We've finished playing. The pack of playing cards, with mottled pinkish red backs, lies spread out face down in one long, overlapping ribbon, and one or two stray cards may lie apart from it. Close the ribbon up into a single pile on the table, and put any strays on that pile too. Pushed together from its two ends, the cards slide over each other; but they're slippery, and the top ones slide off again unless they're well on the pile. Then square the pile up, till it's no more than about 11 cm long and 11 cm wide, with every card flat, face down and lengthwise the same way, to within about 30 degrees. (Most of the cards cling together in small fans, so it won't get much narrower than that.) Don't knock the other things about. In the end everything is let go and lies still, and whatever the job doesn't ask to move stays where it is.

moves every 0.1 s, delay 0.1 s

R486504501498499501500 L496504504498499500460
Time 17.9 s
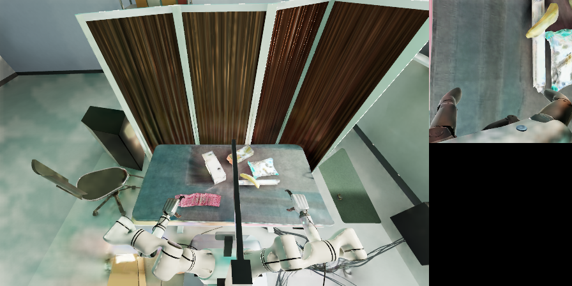C550 R608773357472586544503455589103e627699279 L437777352553582521518464592102e392698301

R471507501495498501500 L492507508497497501460
R463508502494498502500 L489508510497497502462
R464508502494498503500 L490508510497497501481
R466508502495498503500 L490508510497497501492
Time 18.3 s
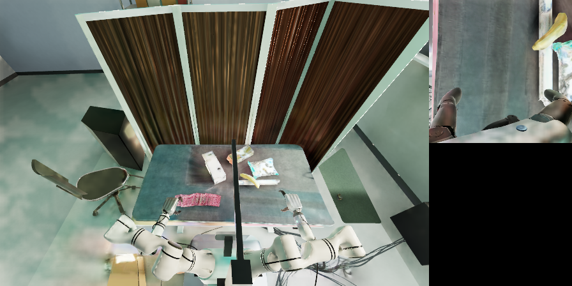C550 R596776358470588536501462593103e626700282 L434780355551584520514469594040e392698303

R465509502495498503500 L490508511497497501500
R464509502494498503500 L489509511496497502500
R463509502494498503500 L488510512496497502500
R464509503495498502500 L488510512496497501500
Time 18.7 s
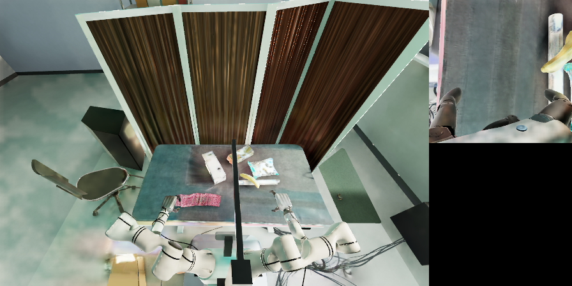C550 R582780359466590529499469595103e625703287 L430784360549586517510475596040e394696305

R463510502494498502500 L488510512496496501500
R464509502494498503500 L489510512496496501500
R464509502494498503500 L489511512496497501500
R464510502494499503500 L489512512495497501500
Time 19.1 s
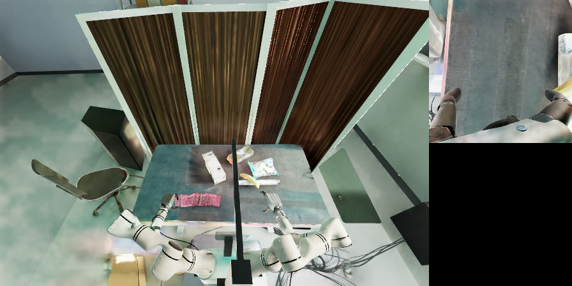C550 R568784360464591520497477597103e622708293 L425789364547587515505481598040e395695308

R462509501494499503500 L489512512495496501500
R463510501494498502500 L489511512496496501500
R464510502495498502500 L489512511496497500500
R464510502495499503500 L490512511496497500500
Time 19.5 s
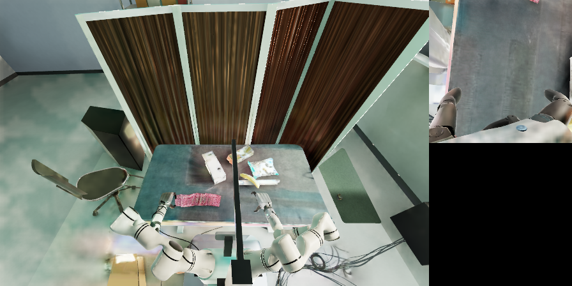C550 R554789361461591512495485599103e617715301 L420794368546588511500487599040e397695311

R464510502494499503500 L490512511496496501500
R464511502494499502500 L491512511496496500500
R465511502494498502500 L490513511495497500500
R464511501494498502500 L490513511495497501500
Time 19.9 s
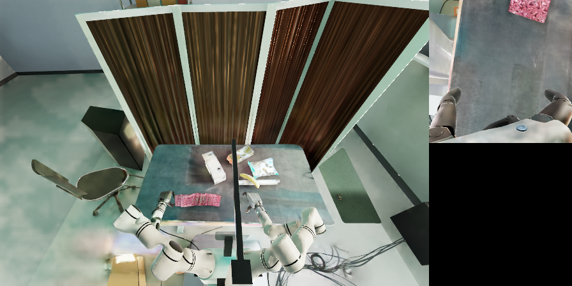C550 R539793362458591504494493600103e608721309 L416799372544589508495494600040e399696313

R465512502494499501500 L491513510496497500500
R464512501494499502500 L493513509496497500500
R465513501494499502500 L493513508496497500500
R465514501494498501500 L495511508497497500500
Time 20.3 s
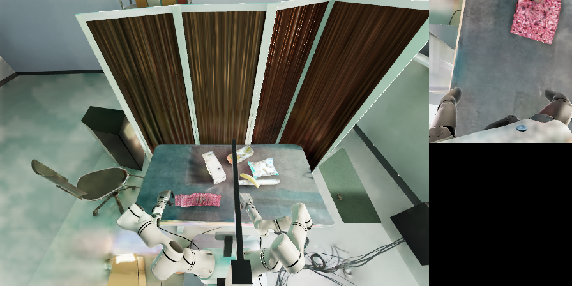C550 R526798363456590496493501600103e599726316 L413804376544590505490500600040e401698316

R466514500494498501500 L494511506497497500500
R479507500497499501500 L498506505
R483508500497499501500 L498506504
R483511501497499501500 L499507504499499500500
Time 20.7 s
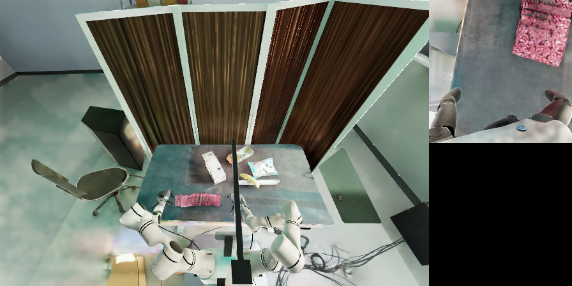C550 R516803364455589490491507599103e590728320 L411807378544590503487502599040e402700317

R480510499497499501500 L498507502
R484508499497499500500 L499506502498499500500
R489505500 L499504502
R492506500 L500503502
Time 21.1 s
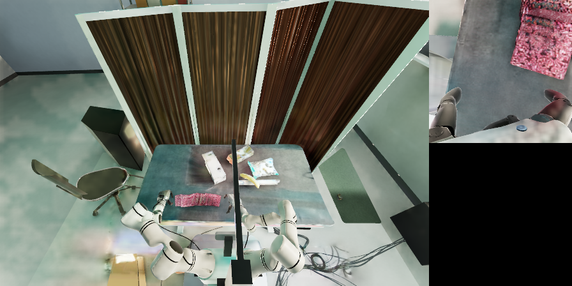C550 R510806364455588486490510599103e586730322 L410810378543590502486505599040e403701318

R494507500 L500503502
R494506499 L500504501
R495505500 L500504501
R495505499 L500503500
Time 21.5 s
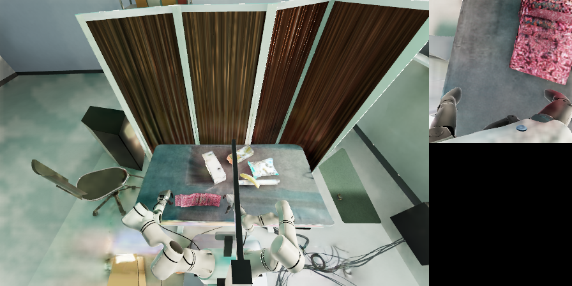C550 R508809365455588486490511599103e583732322 L410811379543590502486505599040e403702318

R495505500 L500503501
R495505499 L500503501
R497502499
hold
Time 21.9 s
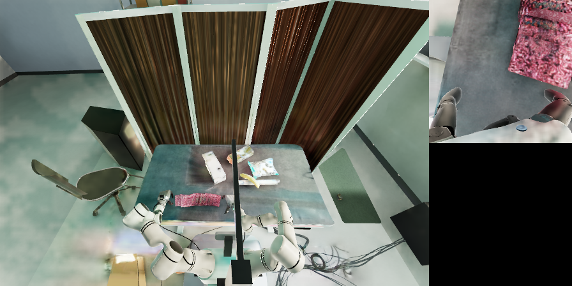C550 R507810365455588486490511599103e582733321 L410812379543590502486505599040e403704318

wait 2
R499501500 L500501500
R499503500 L500502500
R500504500 L500503500
R500503500 L500503500
R500503500 L500503500
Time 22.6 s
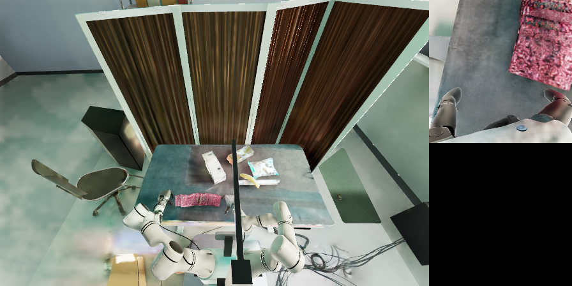C550 R507811365455588486490510599103e582733321 L410813379544590502486505599040e404704318

R500504500 L500503500
R501504500 L500504500
R501504500 L500504500
R500504499 L500503500
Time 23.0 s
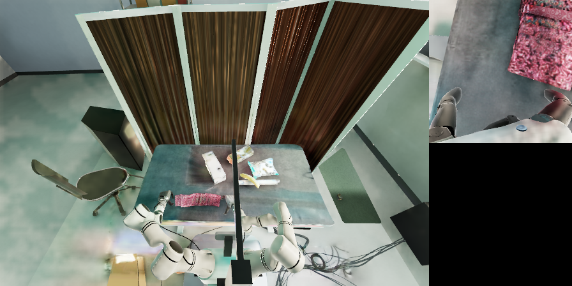C550 R507812365455588486490510599103e581734321 L410814379543590502486504599040e404705318

R500500500 L500500500
R500500500
hold
hold
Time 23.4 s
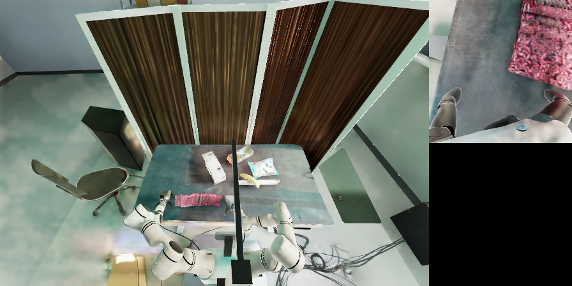C550 R507813365455588486490510599103e581734321 L410814380544590502486504599039e404706318

hold
R500501500
R500502500
R500500500
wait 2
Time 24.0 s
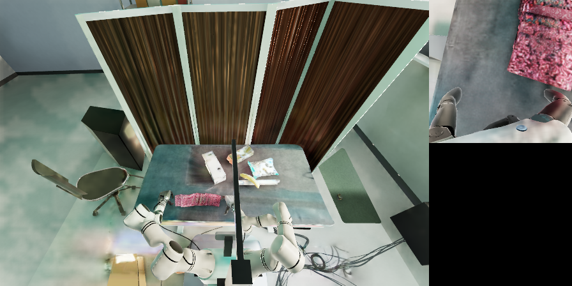C550 R507813365455588486490510599103e581734321 L410814379544590502486504599039e404706318

hold
R499501498 L503501498
R497501497 L507501496
R496501496 L507500496501501500500
R495500497500498501500 L508500498
R493500498 L508501499
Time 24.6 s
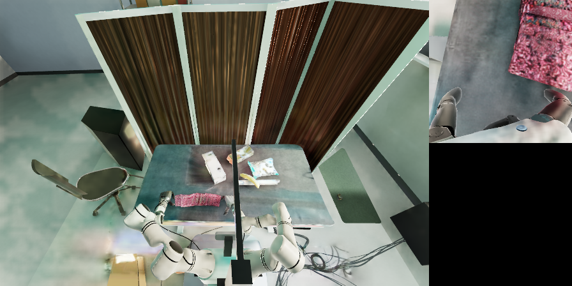C550 R505813364454588486489510599103e580734321 L412814378543590502487504599039e404706318

R493501499 L509501500
R494501500500499500500e492495506 L511501500500501499500
R493500500e492494507 L512501500
R494501500500498499500 L511502499
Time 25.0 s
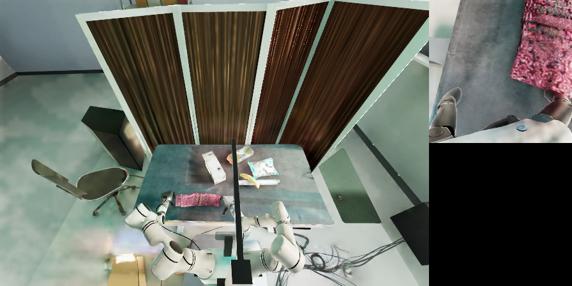C550 R503813364454588485488510599103e578734322 L415814378543590502487503599039e405706319

R494501500 L512502499499501499500
R494500499500498500500 L512502498499502499500
R493500499 L513502498
R493500500500498500500 L512502498
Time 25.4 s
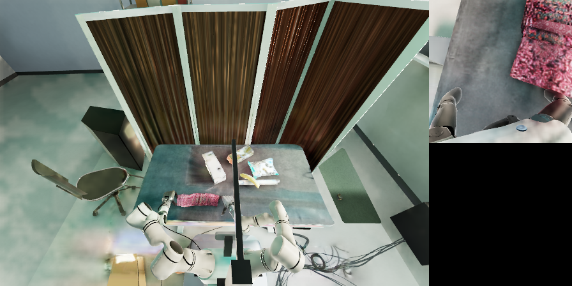C550 R501813364455588485486510598103e577733323 L418814379543590502489503599039e406706320

R493501500 L513502497
R493501500500498500500 L512503497500501500500
R493500499e492494506 L512503498
R493500499e492493506 L513502498499501499500
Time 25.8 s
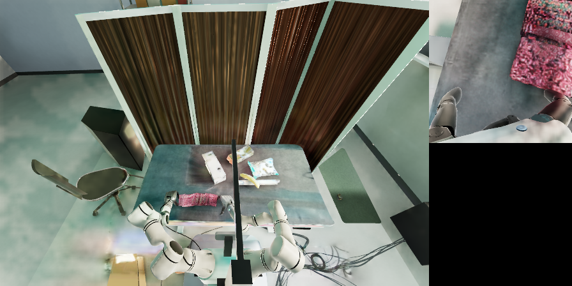C550 R498813364454587484484510598103e575732324 L422814379542591502489502599039e407706321

R494501500500498499500 L513502497
R495501501 L513503497499502499500
R494500499500498500500 L512503497
R493500499 L513503497
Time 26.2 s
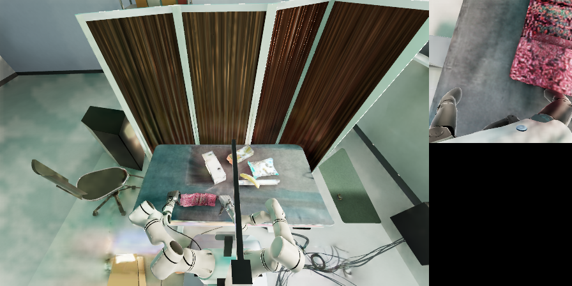C550 R496813365455588483482510598103e572731325 L425814379543590501491503600039e408706322

R495501499 L510503497
R496501499 L509503497
R496500500500499500500e494494504 L509503497
R496500500e493493505 L510503497499501499500
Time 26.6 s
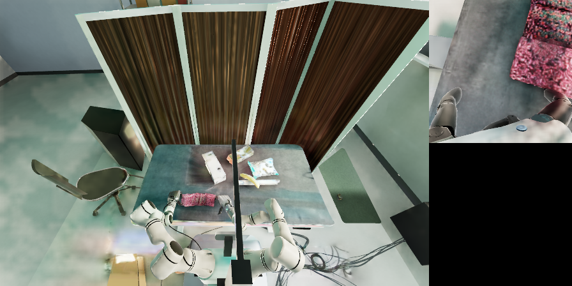C550 R494813364455588482481510598103e571731326 L428814379543590501491503600039e409707323

R496501500500498499500 L510503497
R496501500 L510503496
R496501500 L510503496499502499500
R498501499 L507503497
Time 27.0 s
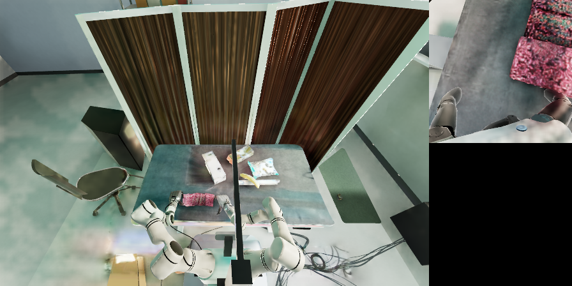C550 R493813365456588482480510597103e569729327 L430814379543590501493502600039e410707323

R499501499 L504503497
L502503497
L502503497
L502503497
L502503497
L502503497
L502503497
R497500499500499500500 L506503497
R494500499500498500500 L509503497
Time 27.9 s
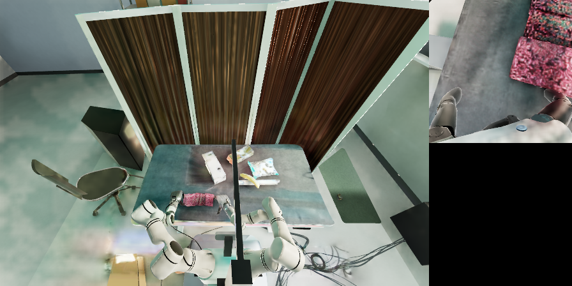C550 R492813365456588482480510597103e568729327 L431814378543590501493502600039e411707324

R493501499 L512503497
R493501499499498500500 L514503497498501499500
R493500499 L514503496
R493501499500498500500 L513503496499502499500
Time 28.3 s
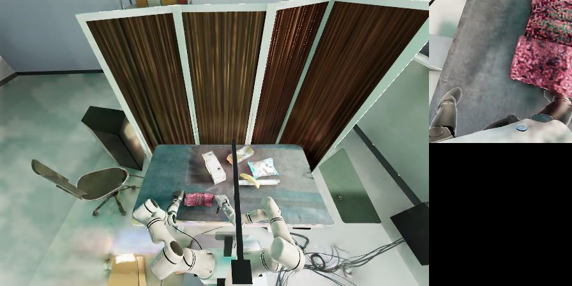C550 R490813365457588481478510597103e567729327 L435814379543590500494503600039e412707325

R493501499 L513503496
R493501499e491494504 L513503496
R493500498499498500500e491492504 L513503496
R494501499 L512503497499501499500
